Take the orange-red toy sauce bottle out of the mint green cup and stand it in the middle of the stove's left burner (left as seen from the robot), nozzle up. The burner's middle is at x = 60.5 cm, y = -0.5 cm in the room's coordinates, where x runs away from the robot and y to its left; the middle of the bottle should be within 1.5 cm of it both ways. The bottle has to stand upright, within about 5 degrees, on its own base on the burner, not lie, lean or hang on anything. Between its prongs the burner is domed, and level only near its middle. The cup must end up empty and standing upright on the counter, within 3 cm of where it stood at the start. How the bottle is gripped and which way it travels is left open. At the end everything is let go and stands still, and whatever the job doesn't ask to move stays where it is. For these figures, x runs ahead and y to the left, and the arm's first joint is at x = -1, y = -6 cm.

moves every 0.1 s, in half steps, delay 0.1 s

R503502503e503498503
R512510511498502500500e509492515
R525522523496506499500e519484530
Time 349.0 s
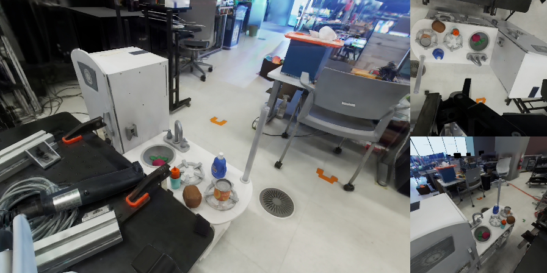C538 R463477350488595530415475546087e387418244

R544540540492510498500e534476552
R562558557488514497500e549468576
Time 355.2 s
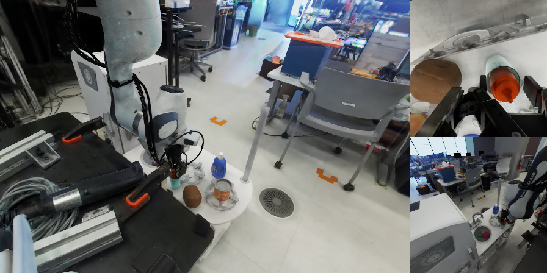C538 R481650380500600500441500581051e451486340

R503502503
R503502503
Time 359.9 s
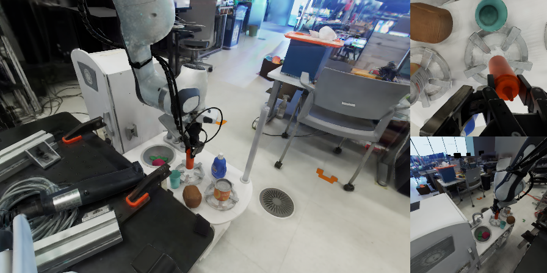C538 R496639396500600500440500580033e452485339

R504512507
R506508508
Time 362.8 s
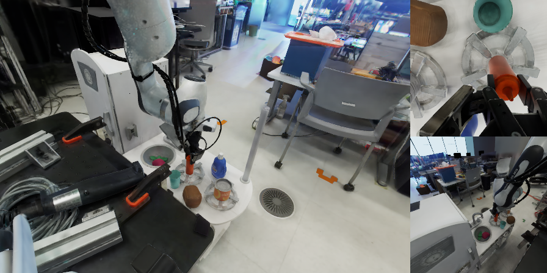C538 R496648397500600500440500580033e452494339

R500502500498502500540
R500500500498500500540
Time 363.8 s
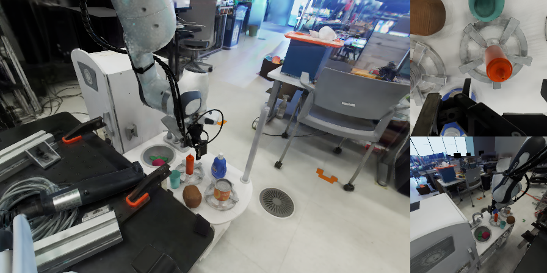C538 R497640400501600501440500580087e452489339

R483424471
R482458466
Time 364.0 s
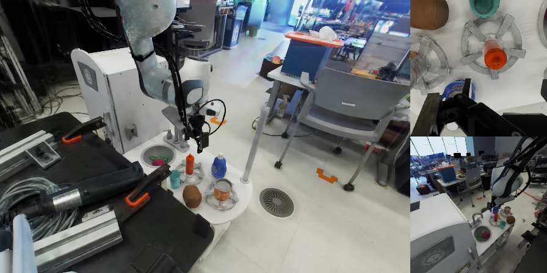C538 R498633401500600500440500580087e451482339

R481478468
R482488473
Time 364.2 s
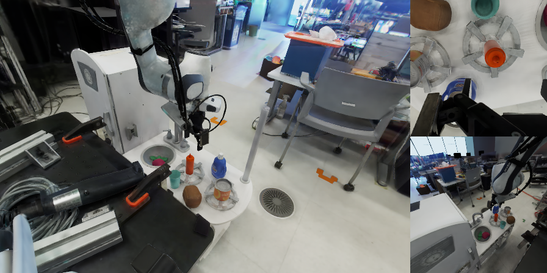C538 R498630400500600500440500580087e451479338

R485494478
R489500487
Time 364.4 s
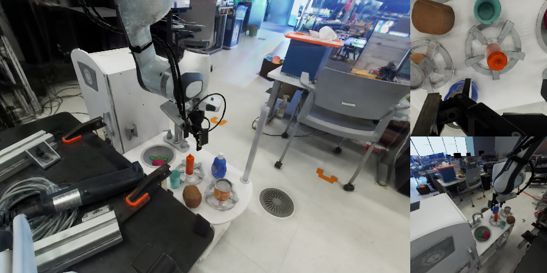C538 R497629398500600499440501580087e451477338

R495502495
hold
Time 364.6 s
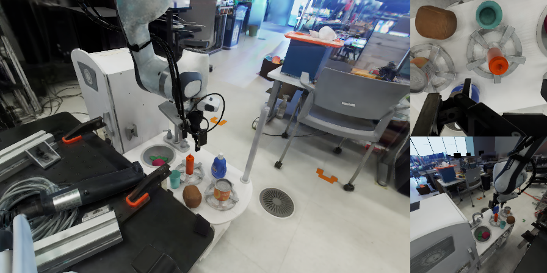C538 R495629397499600498440501580087e451476338

R503504505
R503502505
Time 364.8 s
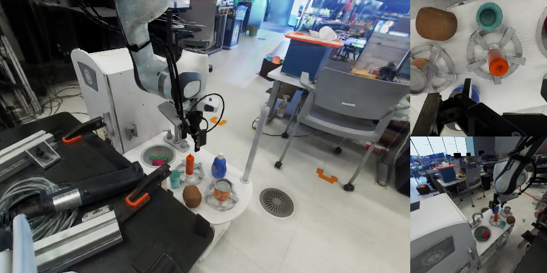C538 R495629396500600498440501580087e451476338

R503502505
R503502505
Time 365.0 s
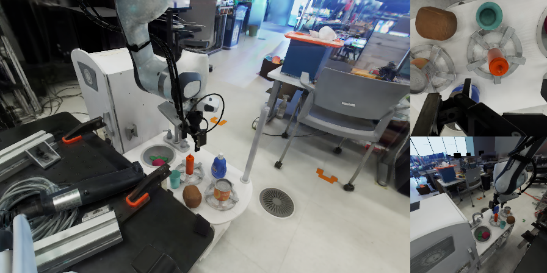C538 R495629397500600498440501580087e451476338

R503504503
R503504503
R503504503
R503504503
R503504503
R503504503
R503504505
R501504504
R501504502
R500504502
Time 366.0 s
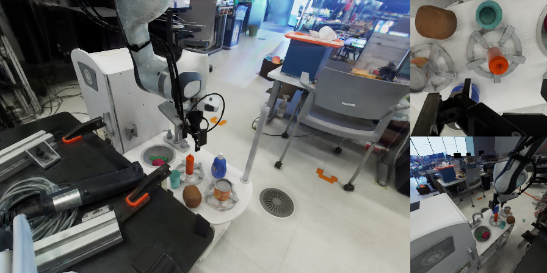C538 R496628397500600499440501580087e451476338

R500504502
hold
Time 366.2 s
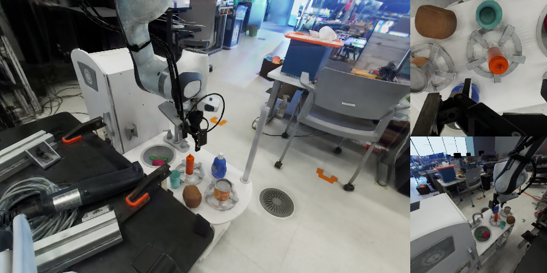C538 R496629397500600499440501580087e451476338

hold
hold
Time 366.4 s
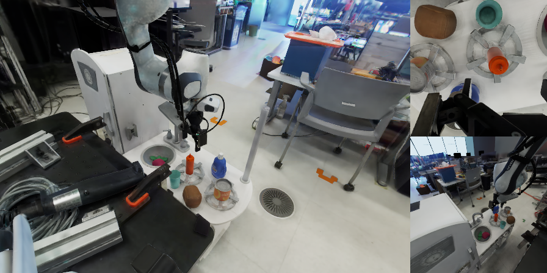C538 R496629397500600499440501580087e451476338

hold
hold
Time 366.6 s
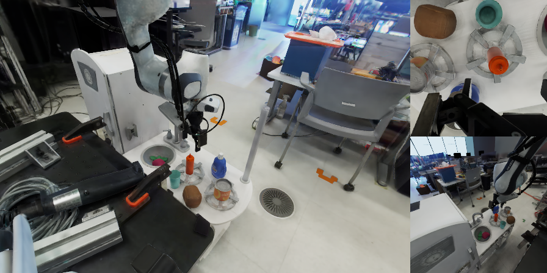C538 R496629397500600499440501580087e451476338

done
